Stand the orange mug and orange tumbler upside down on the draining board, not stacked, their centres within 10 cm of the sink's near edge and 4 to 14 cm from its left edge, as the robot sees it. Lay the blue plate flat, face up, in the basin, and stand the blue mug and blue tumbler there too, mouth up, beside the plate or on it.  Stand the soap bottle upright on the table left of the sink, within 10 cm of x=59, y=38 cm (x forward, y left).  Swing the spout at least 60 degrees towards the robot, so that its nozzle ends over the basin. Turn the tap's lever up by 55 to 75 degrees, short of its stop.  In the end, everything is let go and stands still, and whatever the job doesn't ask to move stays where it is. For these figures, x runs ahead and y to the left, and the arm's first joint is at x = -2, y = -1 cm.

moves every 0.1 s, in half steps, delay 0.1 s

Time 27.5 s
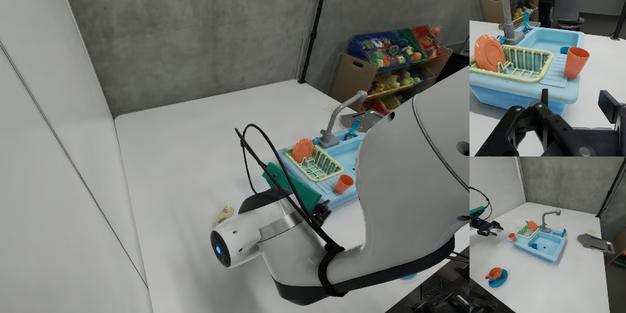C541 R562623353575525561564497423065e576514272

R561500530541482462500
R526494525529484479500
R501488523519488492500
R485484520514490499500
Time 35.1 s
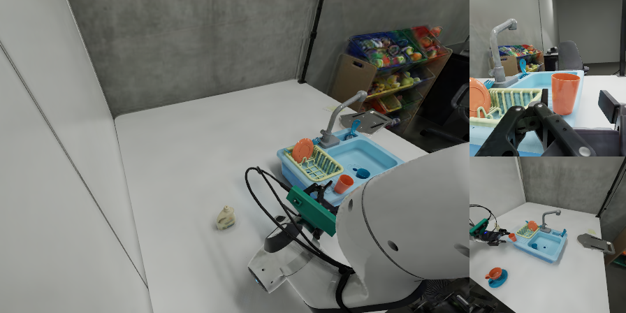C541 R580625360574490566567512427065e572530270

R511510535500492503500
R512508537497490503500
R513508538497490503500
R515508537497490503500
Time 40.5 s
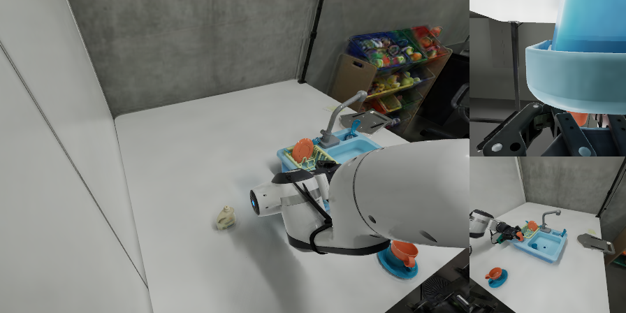C541 R594623376592505540460500592036e572535273

R491526502
R493524501
R496522501
R496520501
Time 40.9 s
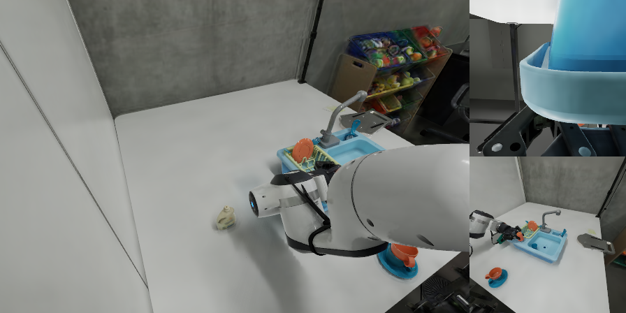C541 R593624376591506540460499592036e572536273

R496518501
R497514503
R498506501
hold
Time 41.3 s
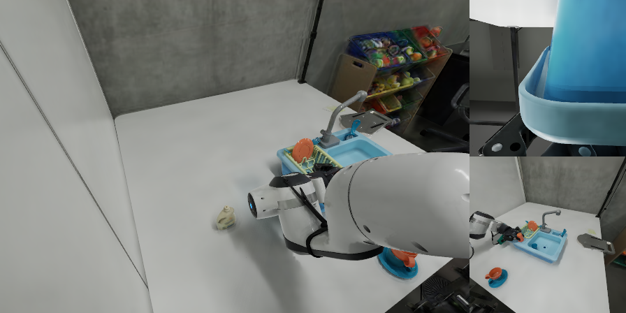C541 R593627376591506540460499592036e572539273

R500496500
R502496499
R503496497
R502496496
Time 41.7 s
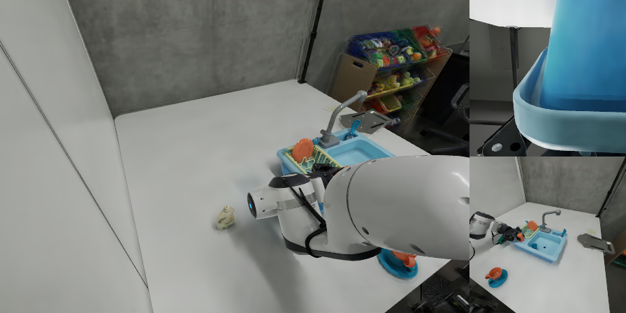C541 R593627377591506540460500592036e572539273

R502496496
R501496494
R501496494
R499498496
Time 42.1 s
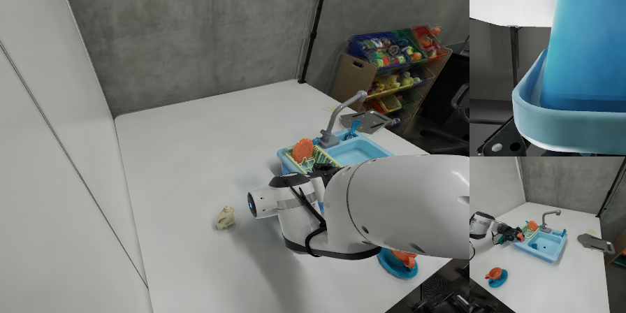C541 R593627377592506540460500592036e572539273

R499498496
hold
hold
hold
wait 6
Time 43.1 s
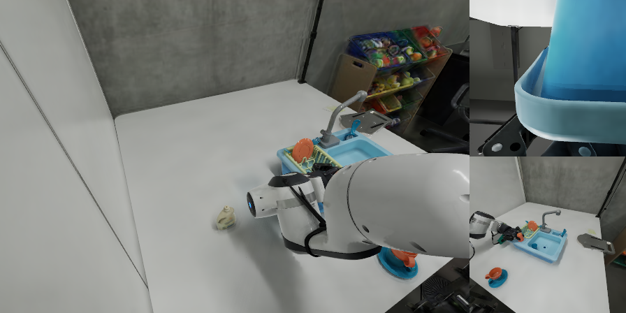C541 R592626376592506539461500592036e572539273

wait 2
R503500500500500500518
R503500500500500500518
R501500502500500500518
R501500502500500500511
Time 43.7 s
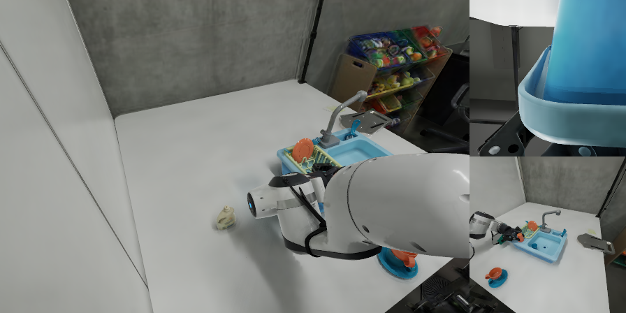C541 R593626376592506539461500592048e572539273

hold
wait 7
R482480494
R467458488
R452440469486496496530
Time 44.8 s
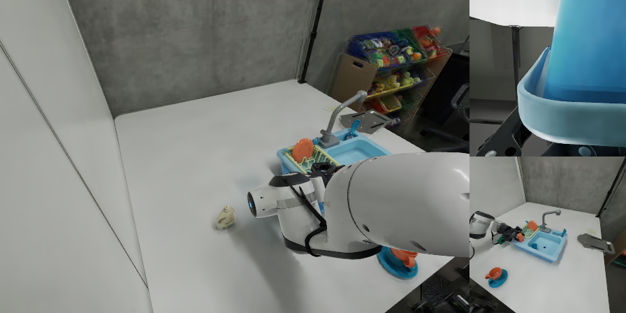C541 R592625376592506539461500592054e572537272

R442430451472494491530
R452442431444488481527
R466458414420482475517
R484474405402478469508
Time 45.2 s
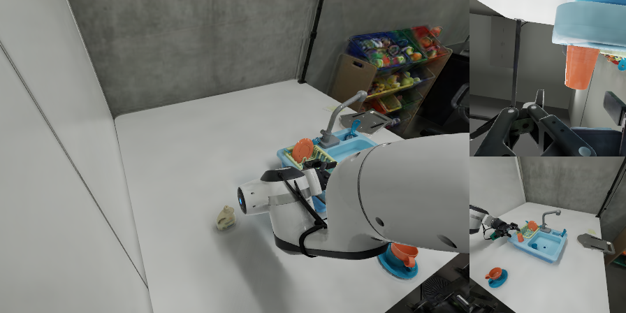C541 R585619370591510539459517590080e572530270

R497484402395478467500
R505490405391476465500
R509492410389476464500
R516498418387476463500
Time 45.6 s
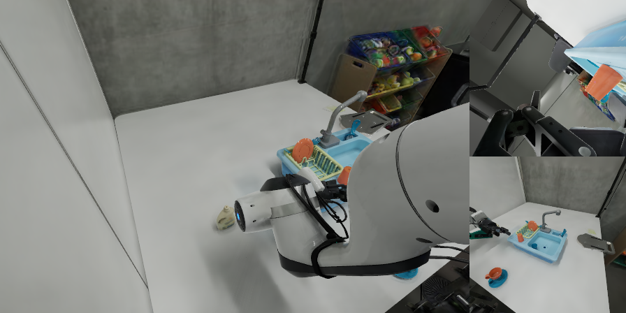C541 R582617355590516541459565564084e573517266

R519504422387476463500
R527510432390476460500
R533514439391476457500
R541520446392476453500
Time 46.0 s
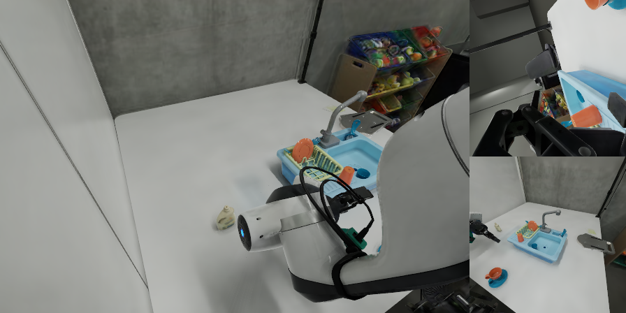C541 R583619342589523540470595512084e576508266

R546524449394474452500
R551532456396474451500
R557536459396472448500
R559538462397472447500
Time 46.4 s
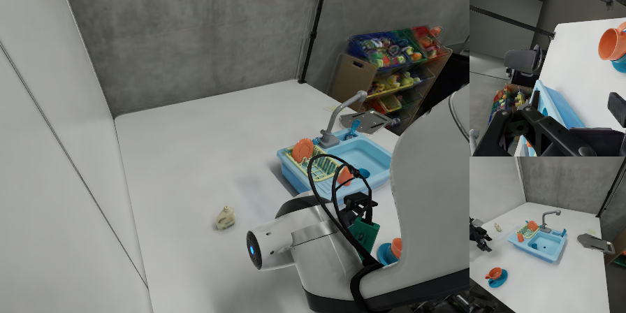C541 R589624331590524537497587450084e579505270

R561540464397470447500
R562544465400472447500
R562548465401472449500
R562556465410474450500
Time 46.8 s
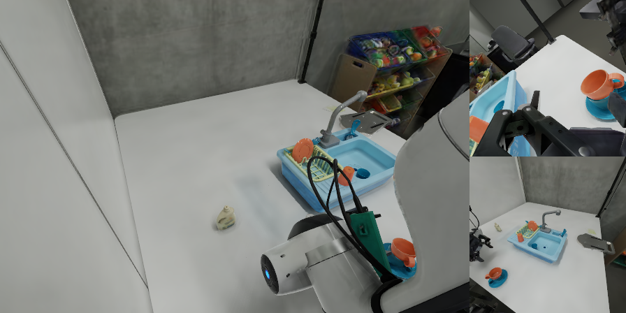C541 R596628325590523538521553418084e579505273

R563562464418476453500
R556558470437482461500
R546552478452486469500
R531538493474492480500
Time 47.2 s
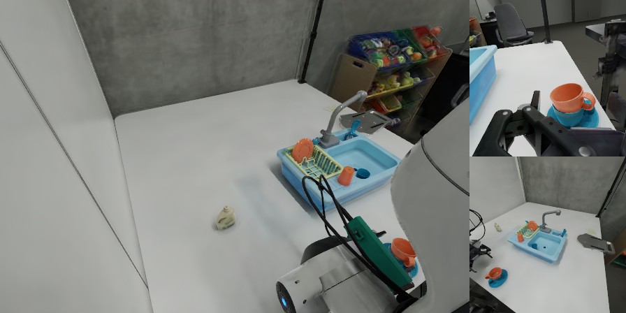C541 R603635318590519539537511408084e579509276

R519526505486494489500
R513518510495496494500
R510514512
R509514511
